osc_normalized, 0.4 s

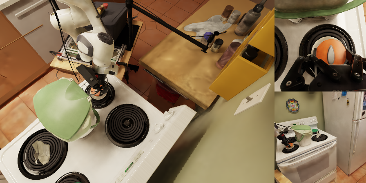R 247 -348 49, -22 -34 -92, -83 55 0, 78. Camera 572 -672 826, -11 44 -89, 97 26 1

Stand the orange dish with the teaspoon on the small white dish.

[0.001, 0.004, 0.000, 0.000, 0.000, 0.000, 0.15]
